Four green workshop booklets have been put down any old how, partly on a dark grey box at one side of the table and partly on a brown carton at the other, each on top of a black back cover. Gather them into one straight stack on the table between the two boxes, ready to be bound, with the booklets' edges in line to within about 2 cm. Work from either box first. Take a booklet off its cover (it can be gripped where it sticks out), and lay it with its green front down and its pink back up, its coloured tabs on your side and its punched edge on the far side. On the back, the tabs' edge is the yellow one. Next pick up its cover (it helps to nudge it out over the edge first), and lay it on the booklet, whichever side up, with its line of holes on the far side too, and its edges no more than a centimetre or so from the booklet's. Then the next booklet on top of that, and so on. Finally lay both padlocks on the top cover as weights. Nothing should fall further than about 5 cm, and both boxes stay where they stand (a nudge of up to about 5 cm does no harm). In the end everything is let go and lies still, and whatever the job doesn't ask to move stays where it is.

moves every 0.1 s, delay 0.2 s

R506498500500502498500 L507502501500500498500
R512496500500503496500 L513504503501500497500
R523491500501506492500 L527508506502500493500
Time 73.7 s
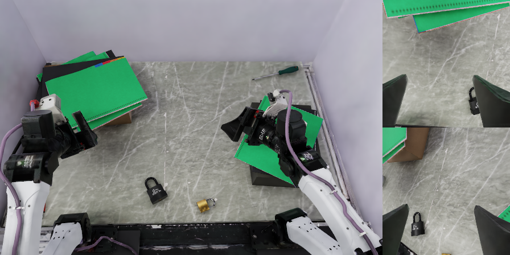C558 R537688367446536576577557528087 L426688354500565576593473523087

R532484499503508489500 L535510509504498490500
R530478500504507489500 L530506511505496490500
R533475499505508487500 L531502514507494488492
R535478497503508485500 L531500516508492487492
R539481496502510484500 L538501517509493485494
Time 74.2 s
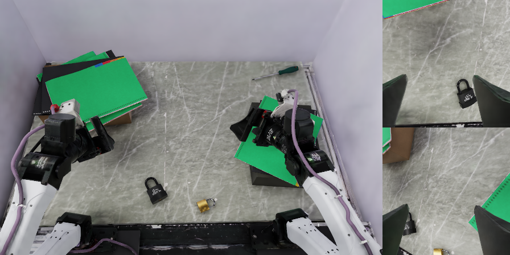C558 R545687366454542579583551521087 L438694354509567574592466519086

R532484496502508487500 L530498515508494488500
R532483494502508486500 L529496516508493487500
R533483493501508485500 L531496517508492486500
R539479493501509484500 L539500516508494484500
R532480495502507487500 L531499514507494487500
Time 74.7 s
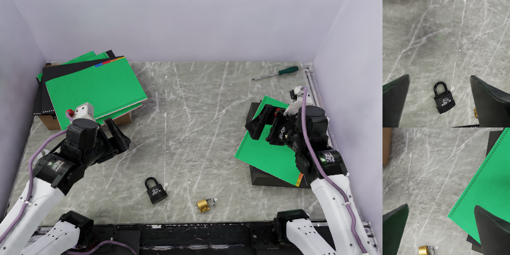C558 R556683366468547582591540513087 L450697355516563576588455519080

R532481493501508486500 L531497515508493486492
R532482490500507485500 L533495516508493485492
R536478489500509484500 L541497515509494483494
R531479492501507486500 L533495513507495485500
R530480491500507486500 L533495514507494485500
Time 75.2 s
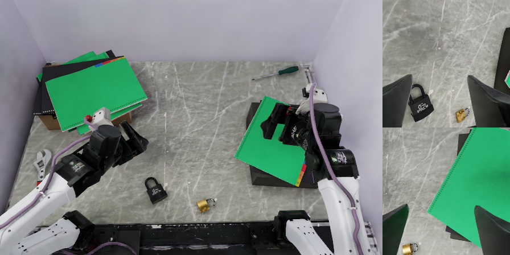C558 R568679363484552584597526502087 L466702357524559578581444518073

R529480490500507486500 L535493513508494483500
R533476489500508485500 L542497512508494482500
R528479492501507488500 L533497509507495485500
R523483493500505489500 L533494510507494484492
R518486495499504490500 L535491510508494482492
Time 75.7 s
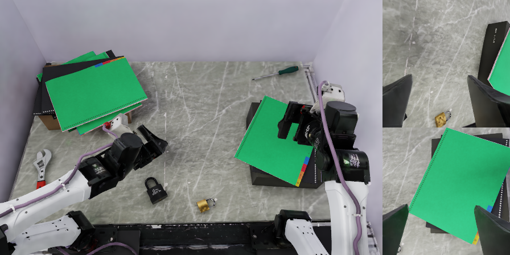C558 R579672360500553585599512493087 L480707358531554579573433517072

R518485495499504490500 L542496508508494481494
R514485497501503492500 L532496506507495484500
R511487498501502494500 L531494507507494483500
R508489499501502495500 L533489507508494480500
R506489499502501496500 L538492506508494480500
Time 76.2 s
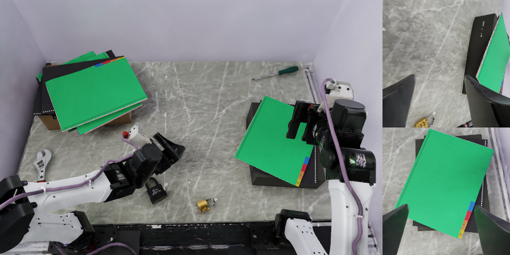C558 R584670358508554584599504488087 L494711357537547580563424516065

R505488500502501497500 L543498500507495479492
R505489500502501497500 L543495501507494478492
R504489501502501498500 L539490502508494477494
R502494501 L540488502508494476495
R501498501 L542484502509494474500
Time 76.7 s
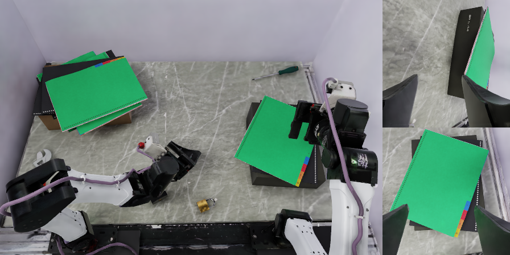C558 R585668357510554584599501487087 L509717355542538582551415514058

R501501500 L543482502508494474500
L546480502508494472500
L548477502509494471500
L546479502508494472500
L533479503507495477500
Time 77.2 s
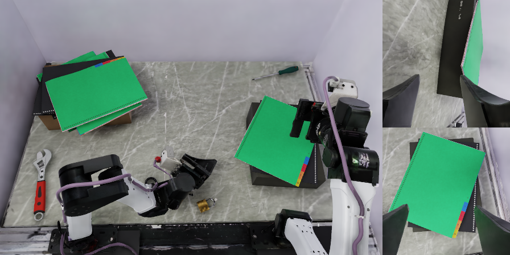C558 R586667358511553584599500486087 L523724352546527585536407510054

L526479503506495479492
L522479503506495480492
L523484503505496482494
L521489501504497485500
L517488500503497487500
